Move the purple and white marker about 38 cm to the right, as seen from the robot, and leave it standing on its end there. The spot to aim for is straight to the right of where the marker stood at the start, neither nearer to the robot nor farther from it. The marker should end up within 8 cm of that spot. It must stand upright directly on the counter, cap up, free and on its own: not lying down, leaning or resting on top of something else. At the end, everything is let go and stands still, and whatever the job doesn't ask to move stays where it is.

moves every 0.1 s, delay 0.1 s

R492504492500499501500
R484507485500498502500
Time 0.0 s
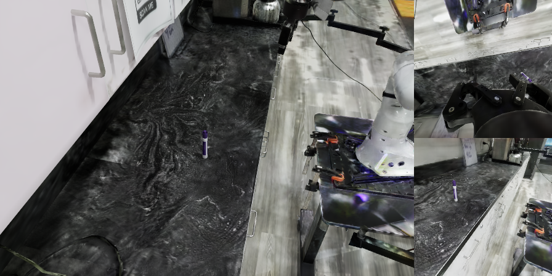C541 R562627506492599509460505409087e681555463

R474512475500497503500
R468516468500497503500
R465518465499497503500
R464519465499498503500
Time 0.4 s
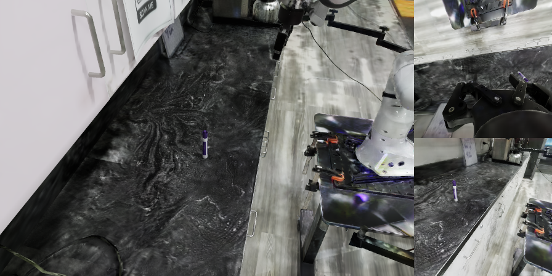C541 R557629501490599510463506407087e680555463

R464519465499498504500
R463518466499498504500
R473514474499499503500
R473514474498499503500
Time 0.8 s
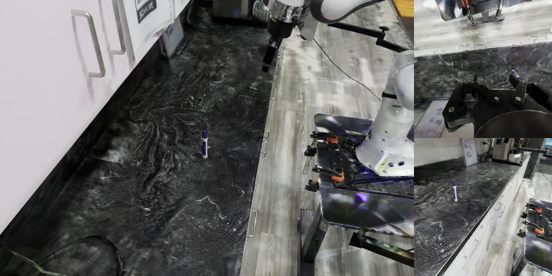C541 R546635490486598510467505406087e673553465

R471514473498499503500
R466515469498498504500
R472512474499499502500
R470514473499498502500
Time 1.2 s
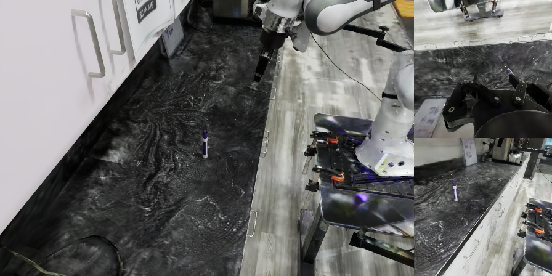C541 R539640483482598510470504405087e668552465

R467514472499498503500
R463516470499498504500
R470512476
R469514476499499502500
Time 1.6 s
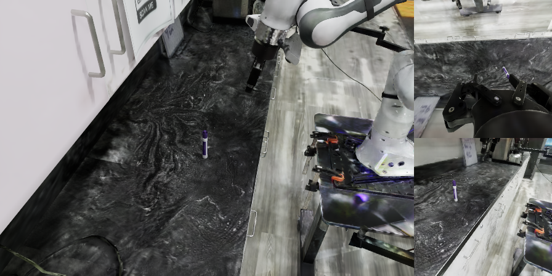C541 R532645475479597509473503404087e661551466

R466515476499498502500
R462517473500498503500
R468514478
R468517478500498502500
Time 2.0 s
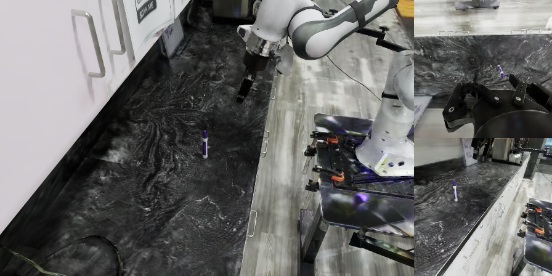C541 R525649469476597507475501403087e655551466

R466519478500498503500
R462522476501497503500
R469518481501498503500
R470520482
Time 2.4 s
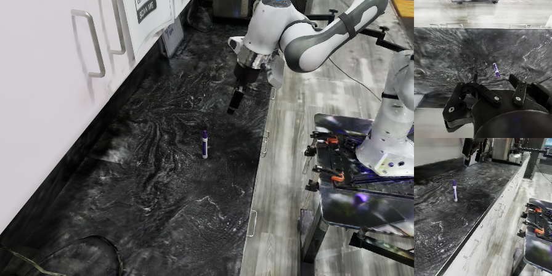C541 R517656461473596506479501402087e645551467

R472519485500499502500
R473517487500499503500
R476516488
R479514489500499502500
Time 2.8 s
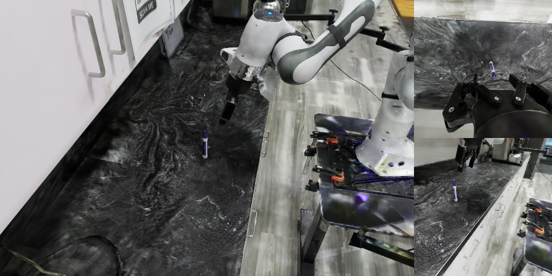C541 R511662457471596506481500402087e637553468

R484508492
R486507494
R487505496
R488506497501500502500
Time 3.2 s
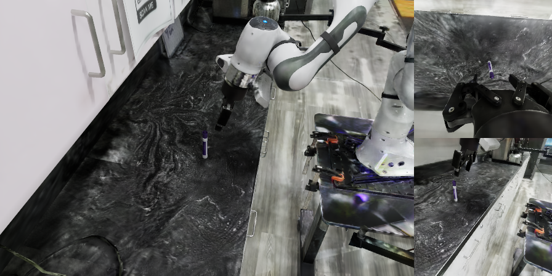C541 R508666455470595505482500402087e632554469

R488507497
R489508497
R489508497
R490505497
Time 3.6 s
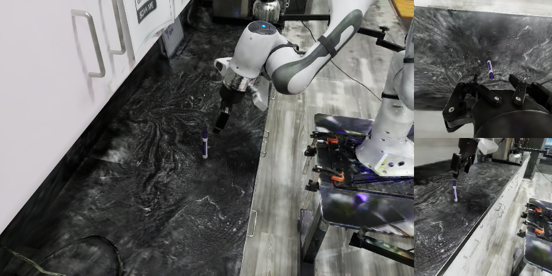C541 R506668455470595505483500401087e630555469

R491502497
R492499498
R493498498
R494498499
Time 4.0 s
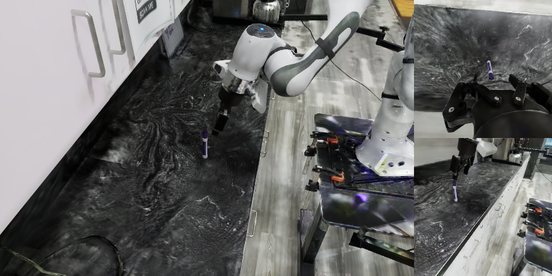C541 R506669454470595505483500401087e628555469

R494498499
R495499499
R496499500
R498500501
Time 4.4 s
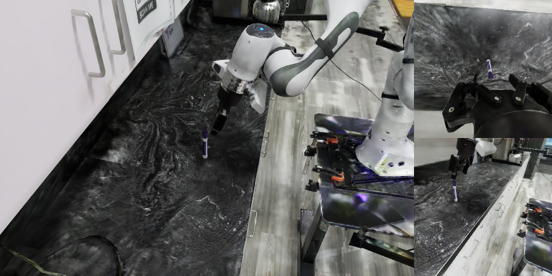C541 R504669454469595506483500402087e628555469

hold
hold
hold
hold
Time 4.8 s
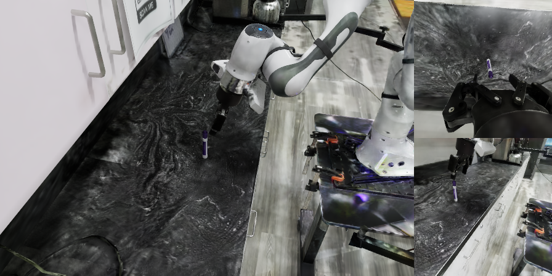C541 R504669454469595506482500402087e627556469

hold
R497508501
R493517502
R489528502
R484536502
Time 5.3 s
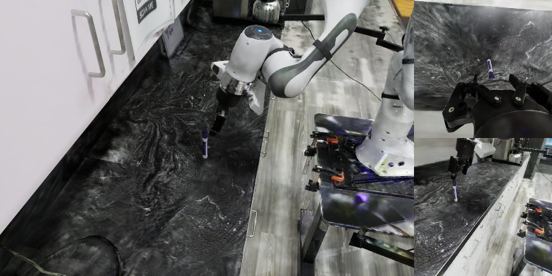C541 R503671454469595507482501402087e625556469

R483539502
R482538501
R484533501
R485527500
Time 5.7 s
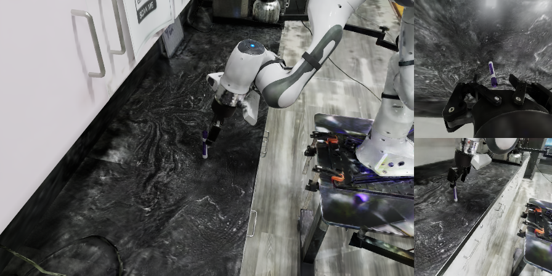C541 R500682456470595507482501402087e617560471

R488519499499499501460
R490513499499499501460
R493507499499500501460
R495502499499500502460
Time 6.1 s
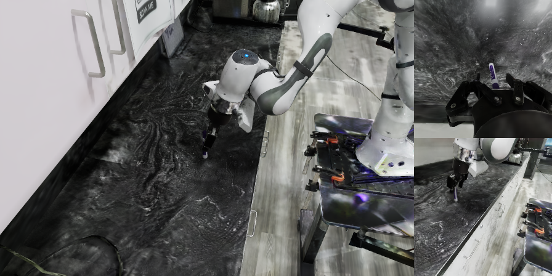C541 R498688456470595506483501401069e611563471

R496500499499500502460
R497499499500500501460
R498499499500500501460
R498499499500500501466
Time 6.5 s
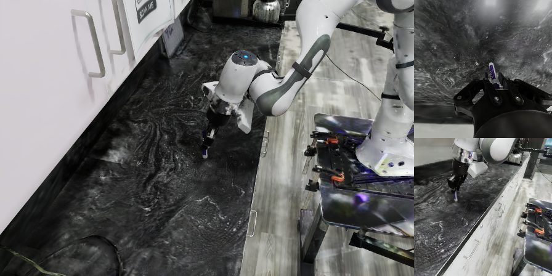C541 R497689456469595506483501401029e611564471

R499499499500500501476
R499500500499500500483
R500491501499500500484
R500482502499500500484
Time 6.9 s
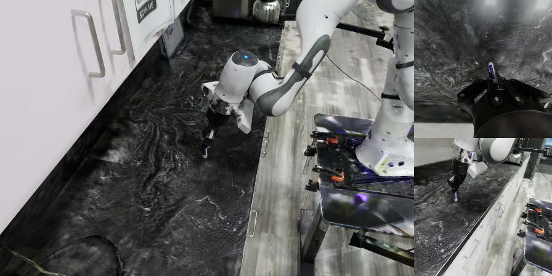C541 R496689455469595506483501401016e611564471

R502470508
R505460513
R510460518
R513463521
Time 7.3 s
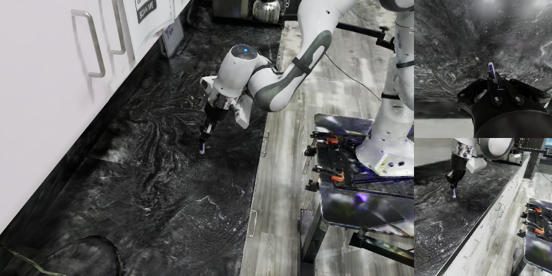C541 R494683457467594505481499402016e613562472

R514475515501498498490
R515487508500498497490
R515495502500498497490
R515499499500498496490
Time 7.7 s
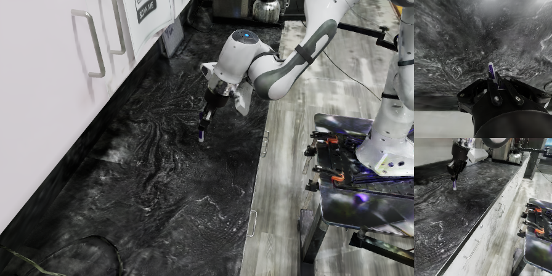C541 R494675462466594506481500402016e617560472

R514499500500498497490
R513498500500498497490
R512497501500498498490
R509497502
